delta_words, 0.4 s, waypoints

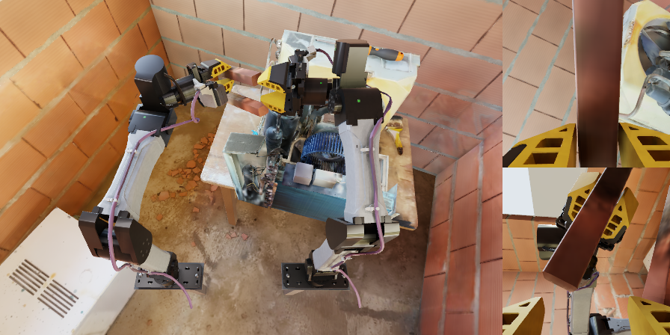R 33 441 431, -97 13 18, 15 99 8, 52. L -52 471 510, 88 -1 47, 22 89 -40, 23. Camera 916, 1 88 47, 100 -1 0

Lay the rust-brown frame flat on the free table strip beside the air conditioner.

R right 2 down 16 away 10 tipnear 4 cw 3 tipright 2 open 1 L right 1 up 33 near 14 tipaway 7 cw 2 tipright 2 close 23
